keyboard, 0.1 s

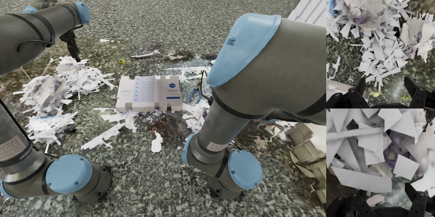R 314 737 474, 0 100 0, -68 1 73, 88. L -481 546 733, 0 100 0, -37 0 93, 88. Camera 744, 0 82 57, 100 0 0

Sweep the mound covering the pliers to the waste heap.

R> d3 s2 e1 L> a4 r2 s4 e1
